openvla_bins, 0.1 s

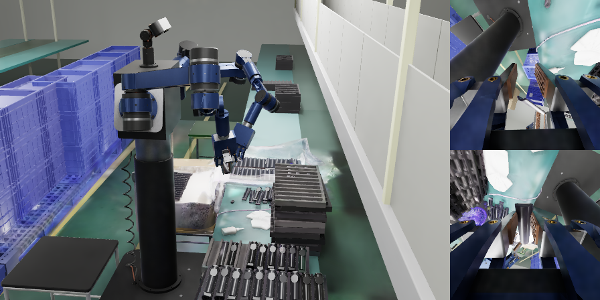R 6 74 1841, 6 69 72, -97 22 -12, 20. L 10 65 1995, -44 89 -12, 87 39 -30, 28. Camera 928, 0 -94 -34

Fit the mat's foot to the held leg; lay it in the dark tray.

128 128 128 128 128 128 0 130 138 134 118 127 126 96
